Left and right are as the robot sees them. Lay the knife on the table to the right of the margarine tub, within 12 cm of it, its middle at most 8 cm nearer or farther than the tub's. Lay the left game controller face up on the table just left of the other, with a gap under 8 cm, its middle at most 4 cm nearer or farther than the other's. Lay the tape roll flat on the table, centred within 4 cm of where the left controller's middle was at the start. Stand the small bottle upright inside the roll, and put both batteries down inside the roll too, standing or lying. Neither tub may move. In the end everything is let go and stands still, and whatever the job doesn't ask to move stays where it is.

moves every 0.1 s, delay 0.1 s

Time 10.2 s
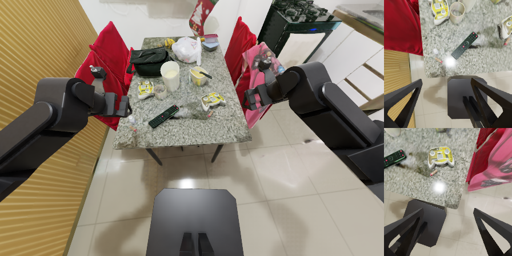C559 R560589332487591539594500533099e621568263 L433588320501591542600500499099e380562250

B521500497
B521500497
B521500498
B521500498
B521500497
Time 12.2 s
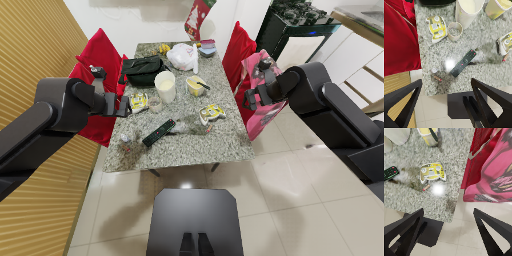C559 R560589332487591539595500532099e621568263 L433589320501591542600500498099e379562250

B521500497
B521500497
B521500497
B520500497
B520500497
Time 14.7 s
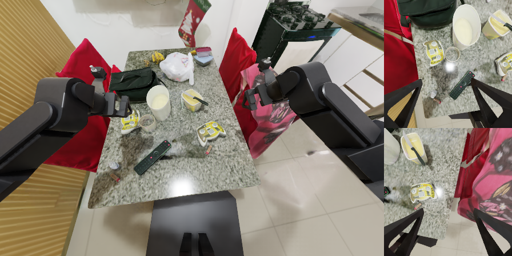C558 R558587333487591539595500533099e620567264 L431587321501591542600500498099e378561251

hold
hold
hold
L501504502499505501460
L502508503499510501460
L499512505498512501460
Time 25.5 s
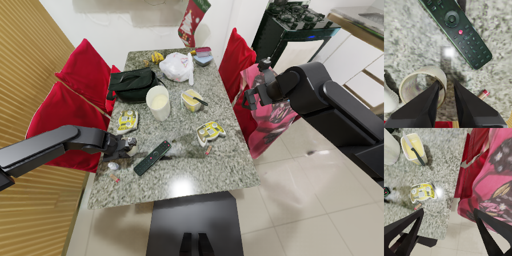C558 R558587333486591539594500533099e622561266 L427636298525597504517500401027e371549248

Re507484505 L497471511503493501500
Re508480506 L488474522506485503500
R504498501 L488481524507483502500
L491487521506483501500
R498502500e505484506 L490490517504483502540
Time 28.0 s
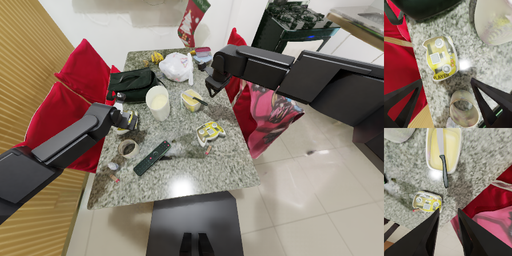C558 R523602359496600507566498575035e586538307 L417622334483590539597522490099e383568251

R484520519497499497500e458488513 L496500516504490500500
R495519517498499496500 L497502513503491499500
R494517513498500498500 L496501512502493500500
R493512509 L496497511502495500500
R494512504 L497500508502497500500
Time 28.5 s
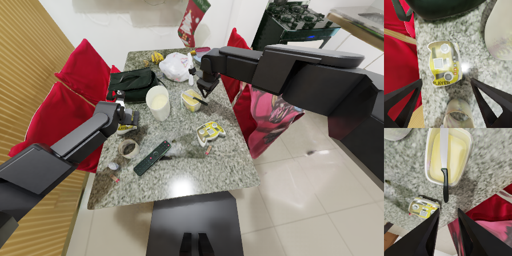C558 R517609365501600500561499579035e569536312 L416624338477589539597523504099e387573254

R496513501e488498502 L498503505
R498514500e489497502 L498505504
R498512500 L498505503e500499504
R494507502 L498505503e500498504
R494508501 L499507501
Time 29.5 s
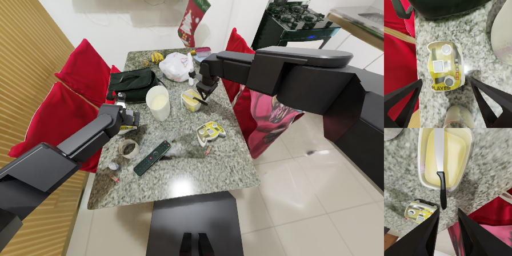C558 R517615367501600501562499579035e565536312 L415628340476588540597523507099e389574255

R495507497 L502500502
R496506497
R498505498 L500499502
R500503499 L500499501
hold
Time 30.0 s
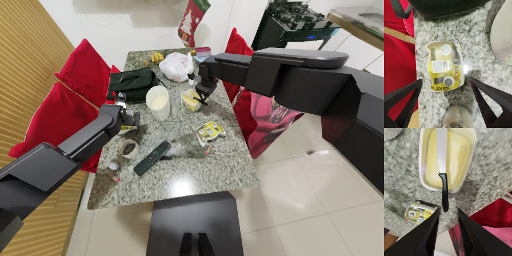C558 R516616366501600500562499579035e564537312 L415628340476588540597523507099e389574256

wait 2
R498500498 L498504501500499500500
R497500497499498501500 L496508501501499499500
R496500496 L495512500
R496500497500498500500 L492513497
R497500497 L490512496
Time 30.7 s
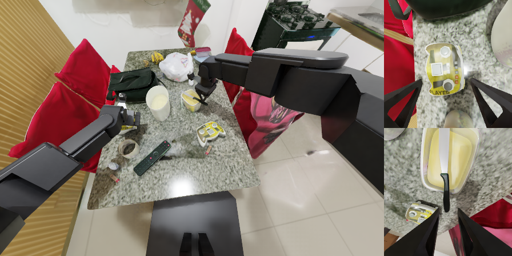C558 R515617366500600500561500579035e564537312 L415630341477588542597522507099e389574256

R497500497 L489511495
R497500498 L488506497
R498500498 L487504496
R498503499e496496501 L487502496
R498508499e494498501 L487501496
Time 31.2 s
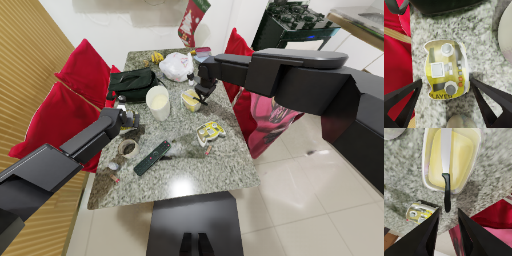C558 R515617365499600499561501580035e563537312 L413634341478588542597521507099e389575255

R500507502 L489502497
R501505504 L490504497
R504507503 L490507496
R504507502 L491509496
R502506502 L491511495
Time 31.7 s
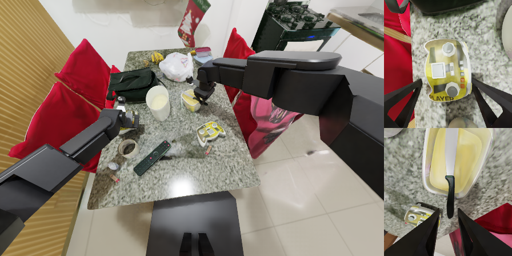C558 R514621364499600499560501580035e561538313 L411635341477588542597522507099e389575254

R501505502 L494512496499498499500
R502505502 L497510496500499493500
R503505502 L498506497500499488500
R502504502 L494501496501498488500
R502503502 L490498497502498488500
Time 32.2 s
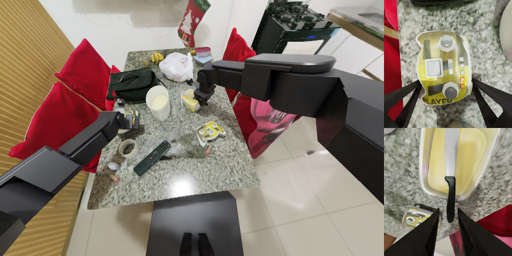C558 R514623364499600499560501580035e560539312 L413639341490590542599508507099e389576252

R502502502 L489498496500498493500
R502501502 L483498496
R502501503501501500471 L484497498500498503473
R502500502501500500471 L485497498500499503473
R502500502500500499485 L485498498500499502480
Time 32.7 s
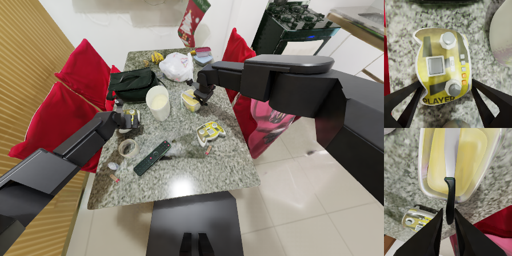C558 R514624364499600500560501580018e559539312 L415639341499590543600497507093e389576250

R502500502500501499492 L487498498500499502480
R501500502501501500492 L492498499500499501480
R501500501500500500492 L498498500
R505488499500501500490 L500485501
R508476500500504500490 L499473501
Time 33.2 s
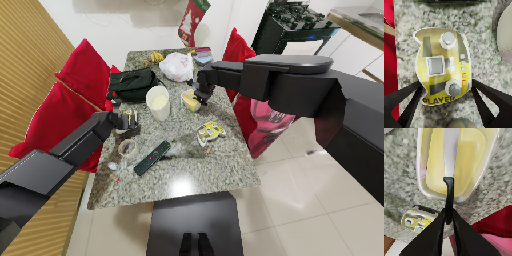C558 R514624365500600500560500580015e560539312 L411639340497591541600499509093e387575249

R518474501500507501490 L504461501
R529474508502512502490 L509457500503500500490
R530477508502511501490 L514461500504501500490e496497496
R525486506502510501490 L523474494503502499490e502504494
R518492505502510502490 L532485486502501498490
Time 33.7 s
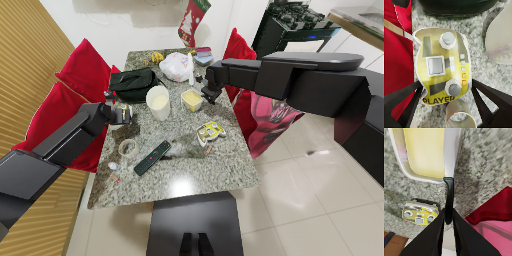C558 R524620363502600499571499570015e570537311 L411625338494591540599501511093e384572248

R519497503501511502490 L540495479501501498490
R515508503500512502490 L545497479501502498490
R510519500500512502490 L551500478501504496490
R506526498499513501490 L551501478501504496490
R503526499499512501490 L547501478500502497490
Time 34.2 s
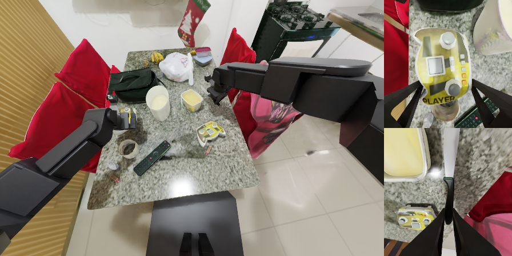C558 R531622364501600501584498555015e575539310 L421620329491590542599503514093e386575244

R497523502500510502490 L549501480500502496490
R494522501499509502490 L550501481500503496490
R496521500499507501490 L551501482500503496490
R498519501500505501490 L552501485500503496490
R498517502500503501490 L552501487500503496490e520513520
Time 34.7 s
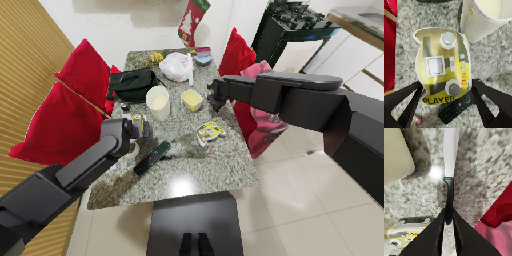C558 R532637364502600500592498540015e570548308 L438621318490590541599504517093e393582245

R498512502 L553500490500502496490e522511526
R497507502 L551495498502503498490
R498504502 L553496500501503496490
R498504502 L553500499500502496490
R497505501 L549500502
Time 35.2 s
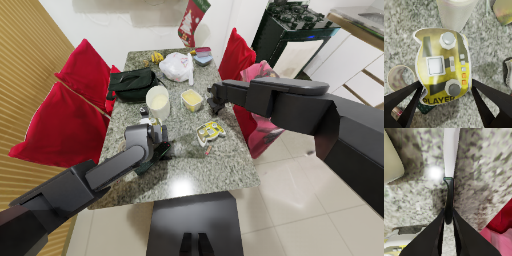C558 R533642364502600500592498539015e566551308 L457621313491591541598502518093e403587256

R496506500 L549500504e523470580
R497507500500500501521 L547503506500502500490e528472572
R497500500500500501521 L527494509503505504490
R498504500500501500516 L532507498
R494501498 L527502497499504500490
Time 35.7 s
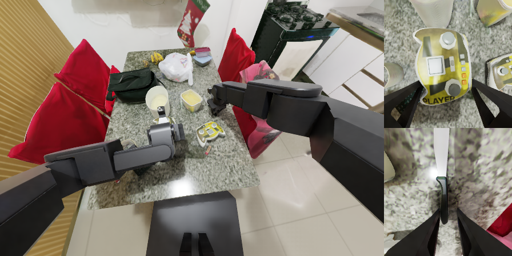C558 R534644365502600500592498538033e563552308 L473623315491591541598501520093e414581277

R494498497 L521494500
R494498497 L524499500
R494497497 L521498500
R494498498 L521494498
R496498499 L523502498500501499490
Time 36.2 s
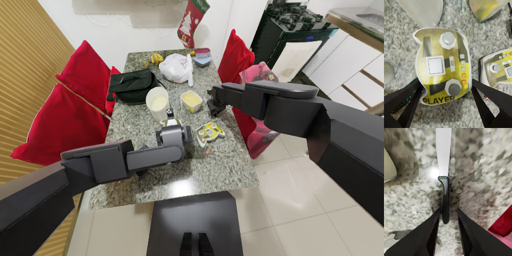C559 R534649362501600500592499539034e563556305 L481628312491591541598501520093e423587274

R497498499 L532513499
R496498499 L533514496e532521483
R496484499 L521517495498500498490e522522473
R497470499 L507521500
R502460495503498504500 L506516497498498498490
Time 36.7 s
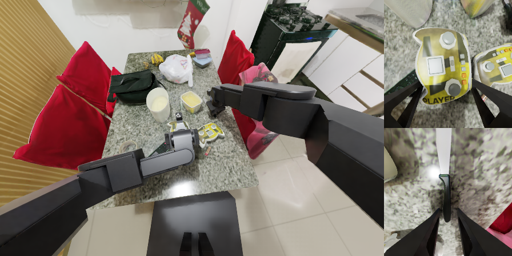C559 R533650360502600499593498538034e564556304 L487636312490590543598502519093e430595268

R514454498507500504500 L511503497e511507486
R516454493508499505500 L513495501e511504491
R503469495505498504500e534491493 L513495500500500497490
R500470492505497504500e531493490 L513497498
R506469488507500505500 L512497499e510503491
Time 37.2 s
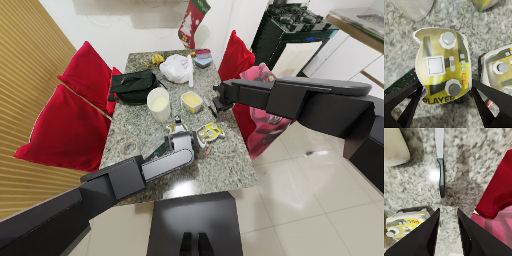C559 R539637356501600505593497537034e584551302 L486639312489591541598502521093e431599262

R516468479507499505500 L510498499e509505488
R515477487505500503500 L504500498
R510476487505499504500
R510472484507499504500 L500498501
R517467479508500504500 L500498501e503502489
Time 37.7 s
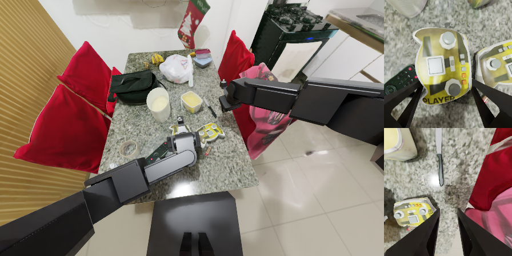C559 R544625348496599516593498536034e600548296 L490639311491591540598500520093e433601260

R514477486505500503500 L500498502e504503488
R510477486505499504500 L502501498
R512473483506500504500 L502500498
R519469478507500504500
R515478486505500502500e524496478 Le503501490
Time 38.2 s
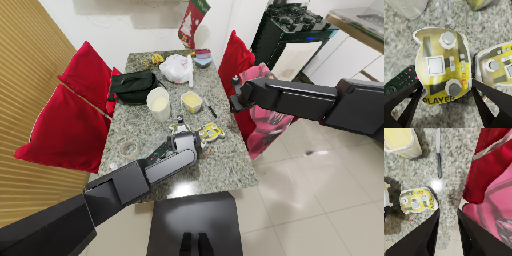C559 R549616341492597525594499535034e613545289 L490639311491591541598500521093e434602258

R511480485504500503500e520498479 Le503502489
R509479484505501504500 L501501498
R514476483505501503500
R513479488505500502500 L498499501
R508484490504500502500 L499498501
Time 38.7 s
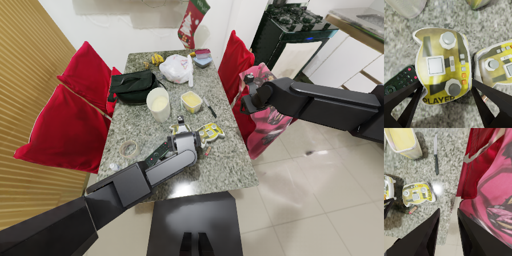C559 R557606334489594534594499534034e623542279 L490639311492591541598500520093e435603256

R507487492503500502500 L499498501
R507487493 Le502500492
R508488495502501501500 Le503500491
R506489495503501501500 L501501498
R506489495
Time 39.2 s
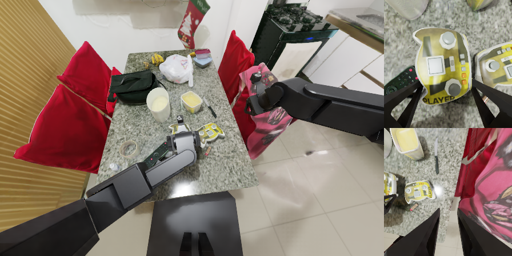C559 R559602331487592537594499534034e627540275 L490639311491591541598500521093e436604254

R506490494502500501500
R507489496
R506492497
R504494498
R503494499
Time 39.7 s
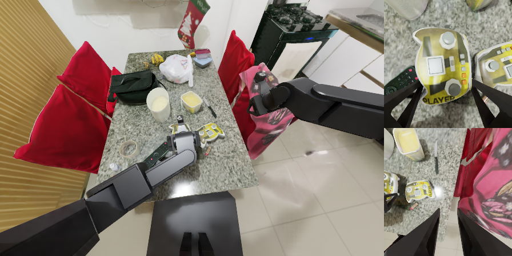C559 R561600329487591539594499534034e629539272 L490639312491591541598500520093e436604254

R503495499
R503495499
R503495499
R503496499
R501497500
R501498500
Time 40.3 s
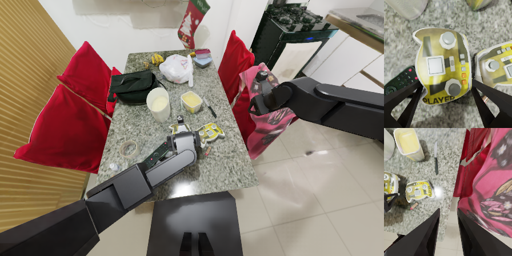C559 R561599329487591539594499533034e630539272 L490639311491591541598500520093e436604254

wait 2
L500506499500501500490
L500513499500503500490
L500515496
L498510497
L500507500
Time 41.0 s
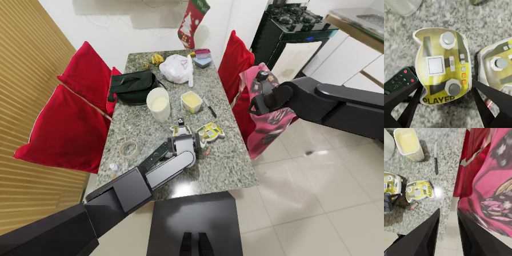C559 R561599329487591539594499533034e630539272 L490643311492590542598500518093e436605252

L500506500
L500504499499500500514
L499502498499500500508
L500500500500500500507
hold
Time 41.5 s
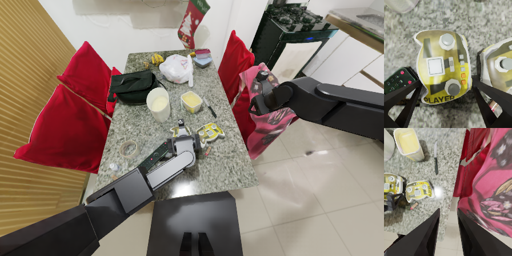C559 R561599329487591539594499533034e630539272 L490645312492590542598500518098e436605250

hold
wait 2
L499497499
L499494500
L499489503
L499485504
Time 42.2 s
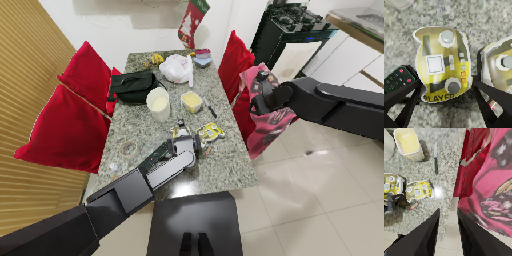C559 R561599329487591539594499533034e630539272 L490645310492591540598500518099e436605251

L499480505
L499479504
L495474503502502500460
L489469502502502501460
L473477501501503502460
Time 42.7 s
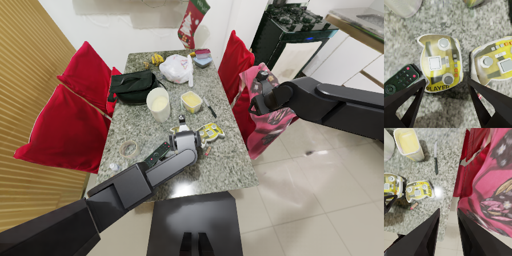C559 R561599329487591539594499533034e630539272 L491636311494592539598499518074e435603255

L463488499499506501466
L455494497499505502482
L453492498500503502495
L457494494498504501500
L457494494498504501500
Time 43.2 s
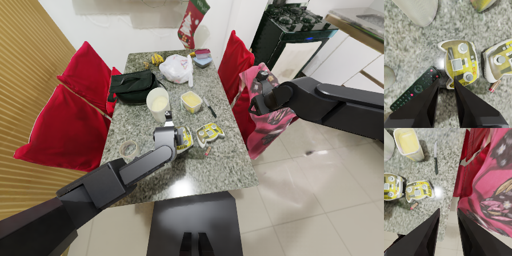C559 R561599329487591539594499533034e630539272 L478631310497593537599499510028e420598255

L454493495499504502500
L455493495499504502500e455472490
L455494494498504502500e456469491
L454492496499505503500
L456492496499504502500
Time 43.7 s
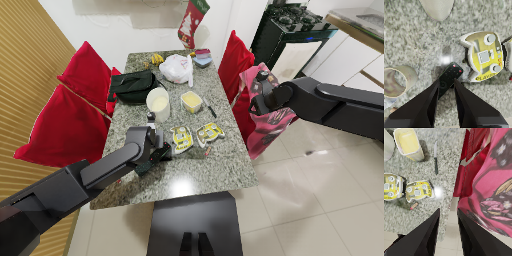C559 R561599329487591539594499533034e630539272 L458631306501595530600499500028e399587248

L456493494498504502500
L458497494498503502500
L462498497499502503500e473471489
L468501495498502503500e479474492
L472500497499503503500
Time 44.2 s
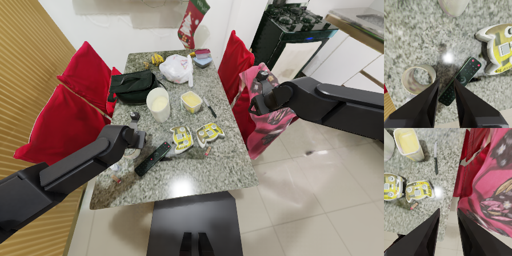C559 R561599329487591539594499533034e630539272 L443630305504596527600498492028e386576241

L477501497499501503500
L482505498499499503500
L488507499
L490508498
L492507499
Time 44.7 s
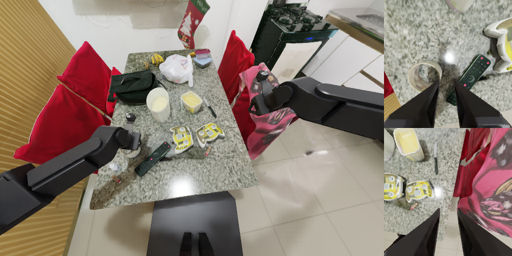C559 R561599329487591539594499533034e630539272 L438632304504596526600499490028e383572239

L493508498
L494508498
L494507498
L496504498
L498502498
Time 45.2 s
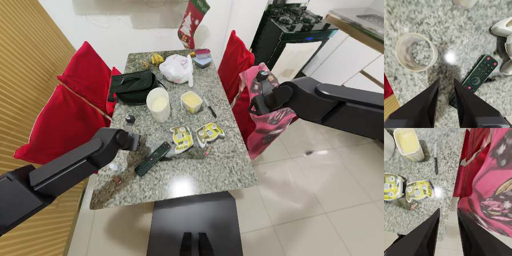C559 R561599329487591539594499533034e630539272 L436635304503596526600500491028e383573239

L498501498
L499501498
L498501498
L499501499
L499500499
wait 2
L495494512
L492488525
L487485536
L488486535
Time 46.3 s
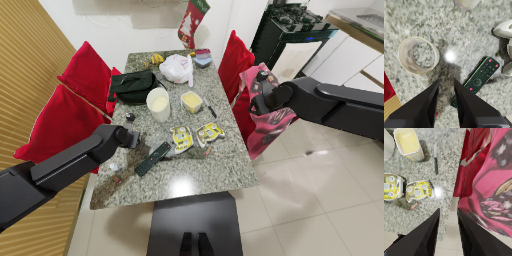C559 R561599329487591539594499533034e630539272 L434634308503597524599500490028e383572241

L490491527
L494493522
L498494518
L499499511
L501504506
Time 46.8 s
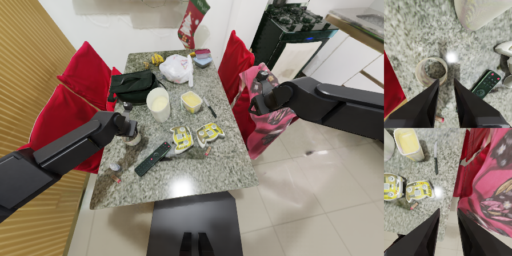C559 R561599329487591539594499533034e630539272 L430632318502597525600501490029e384570247

L502506504
L502506503
L502506503
L502506502
L503507501
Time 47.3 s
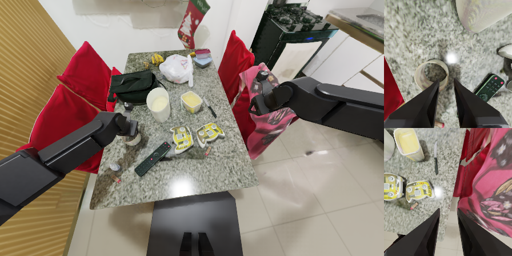C559 R561599329487591539594499533034e630539272 L430634320502597526600501491029e385571247

L503504500
L502502499
L502501499
L502501499
L502501499
L503500499
L502500500
hold
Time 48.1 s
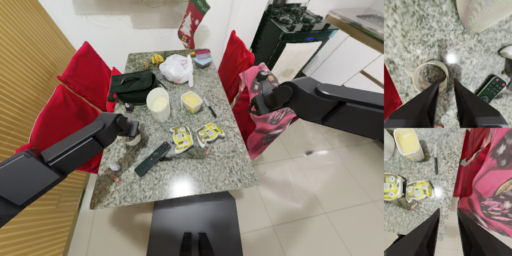C559 R561599329487591539594499533034e630539272 L430636320502597526600500491029e385572247

hold
hold
L501508499
L501517499
L500519496
L499516496
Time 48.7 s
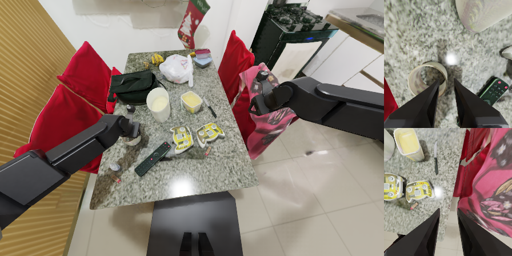C559 R561599329487591539594499533034e630539272 L431639320503596527600500491029e386574247

L498511499
L499509499
L500505498500500500471
L499502498500500500471
L500500500500500500486
